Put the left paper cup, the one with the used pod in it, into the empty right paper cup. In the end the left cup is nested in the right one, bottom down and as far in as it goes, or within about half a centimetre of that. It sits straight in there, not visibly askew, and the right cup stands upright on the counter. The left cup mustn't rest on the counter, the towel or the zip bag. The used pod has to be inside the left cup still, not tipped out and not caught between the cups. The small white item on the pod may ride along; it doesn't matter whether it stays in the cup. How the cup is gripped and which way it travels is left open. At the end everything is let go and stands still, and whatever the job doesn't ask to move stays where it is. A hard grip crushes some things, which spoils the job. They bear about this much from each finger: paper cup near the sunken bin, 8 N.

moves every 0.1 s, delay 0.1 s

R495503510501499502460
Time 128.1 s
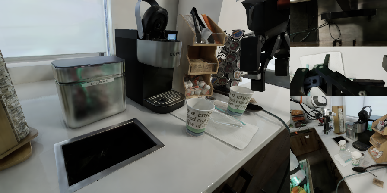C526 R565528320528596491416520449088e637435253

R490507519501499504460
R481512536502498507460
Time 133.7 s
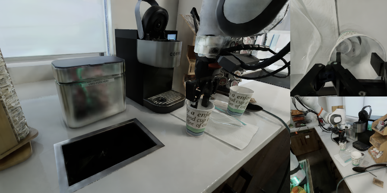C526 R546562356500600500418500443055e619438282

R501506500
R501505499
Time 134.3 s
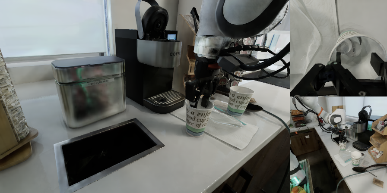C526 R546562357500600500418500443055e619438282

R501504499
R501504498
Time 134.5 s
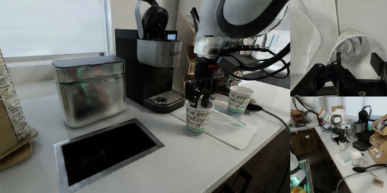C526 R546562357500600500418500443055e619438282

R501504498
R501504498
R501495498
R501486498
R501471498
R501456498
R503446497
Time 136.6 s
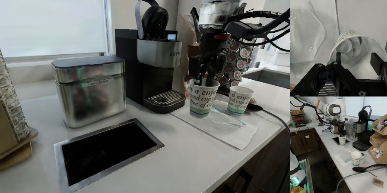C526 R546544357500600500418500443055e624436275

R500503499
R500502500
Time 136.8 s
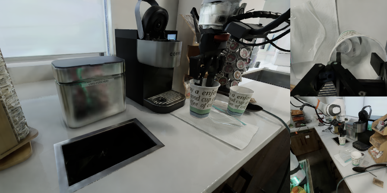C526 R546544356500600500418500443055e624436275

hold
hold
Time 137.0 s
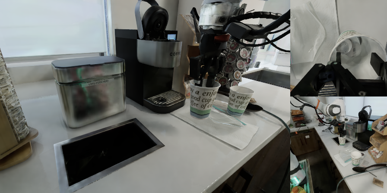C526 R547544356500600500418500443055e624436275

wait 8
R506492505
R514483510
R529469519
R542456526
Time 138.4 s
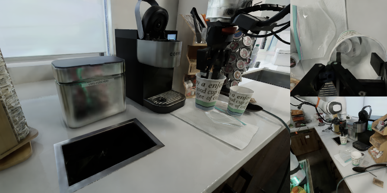C526 R554538362500600501418500443055e626435273

R569462538
R572472540
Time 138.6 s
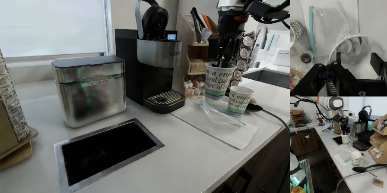C526 R563531369499600502418500443055e629435271

R570484539
R568492539
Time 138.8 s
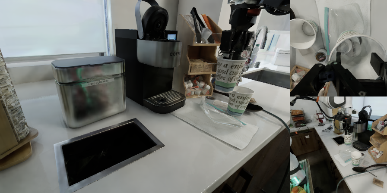C526 R574527375499600502418500443055e631435271

R559497534
R550499530498499498500
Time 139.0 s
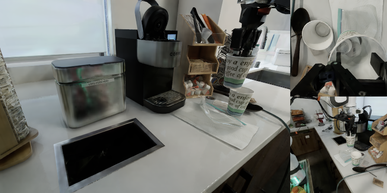C526 R585526381498600502417499443055e632435272

R535500523498499498500
R524499517498499497500
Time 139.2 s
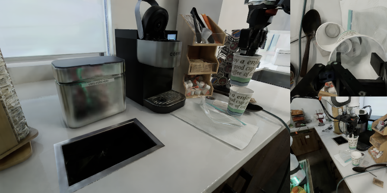C526 R592526385498600502418499443055e633435273

R513498511498499497500
R507498507498499497500
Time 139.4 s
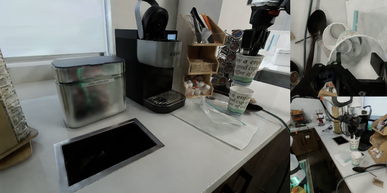C526 R595527387498600502418499443055e633435274

R505497505498500497500
R506497504498500497500
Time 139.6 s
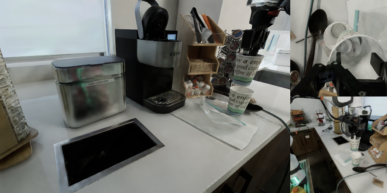C526 R595527388498600501418499443055e633435275

R506497503
R506497503
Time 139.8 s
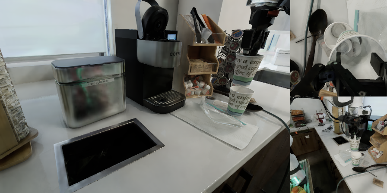C526 R595527388498600501418499443055e633435275

R506498504
R505499503
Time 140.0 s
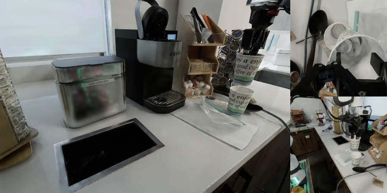C526 R596526388499600500418499443055e632435275

R503500502
hold
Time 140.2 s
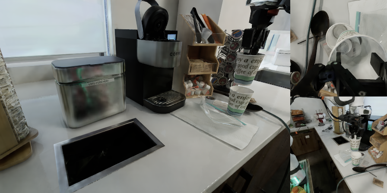C526 R597526388500600500418500443055e632435276

hold
hold
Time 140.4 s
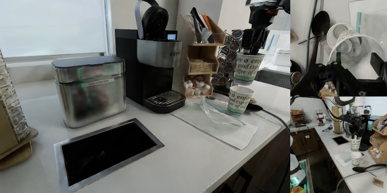C526 R597526389500600500418500443055e632435277

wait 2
R504502502
R508505505
R509512506
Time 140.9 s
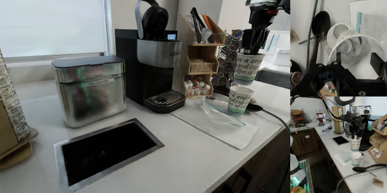C526 R597526389501600500418500443055e632435277

R509519507
R506531506
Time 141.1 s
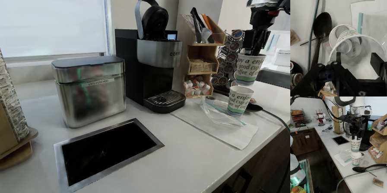C526 R599527389501600499417500444055e632435277

R503541505
R501550503
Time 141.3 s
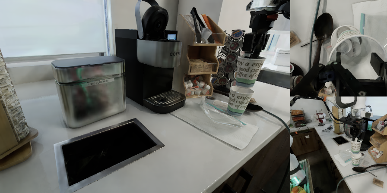C526 R600531390501600498417500444055e631436279

R500553501
R500542500
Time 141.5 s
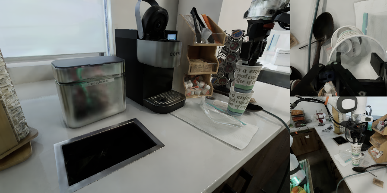C526 R600538391501600498417500444055e631436281

R500535500502499502500
R500529500502499502500
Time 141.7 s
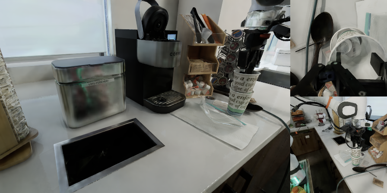C526 R600545391502600498417500444055e630437284

R500525500503499502500
R500524499502499502500
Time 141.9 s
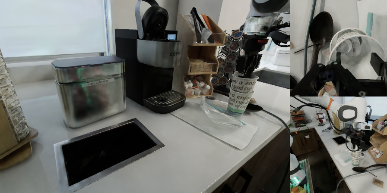C526 R600549391502600498417500444055e629437285

R500520499502499502500
R500518499502499502500
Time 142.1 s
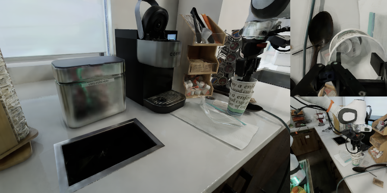C526 R600552391502600498418501443055e629438286

R500515500502499502500
R500513500502499502500
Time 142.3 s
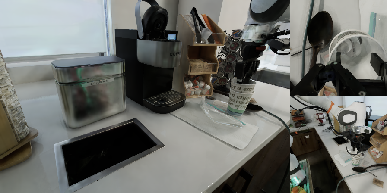C526 R600554391502600498418501443055e628438287

R500511500502499503500
R500510499502499503500
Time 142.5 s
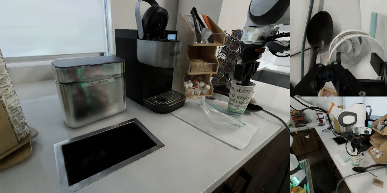C526 R600555391502600498418501443055e628438288

R500510499502500503500
R499509499502500503500
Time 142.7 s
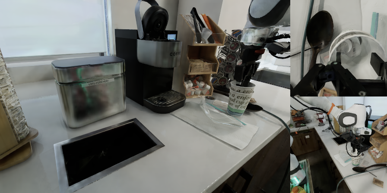C526 R600556391502600498418501443055e628438288

R499508499502500503500
R498508499502500503500
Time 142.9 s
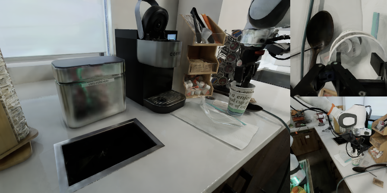C526 R600557391502600499418501443055e628439289

R498506499502500503500
R498505498
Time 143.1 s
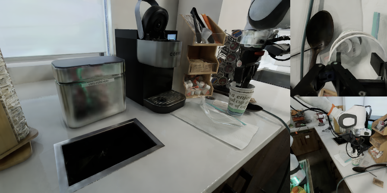C526 R600558391502600499418501443055e628439289

R498504498501500503491
R498504498501500503491
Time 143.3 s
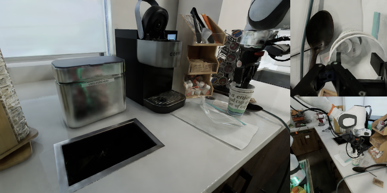C526 R600558391502600499418501443054e628439289

R498504498501500503493
R498504498
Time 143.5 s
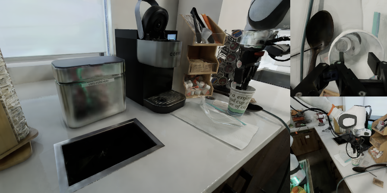C526 R600558391502600499418501443045e628439289

R499503498
R500500500500500500500
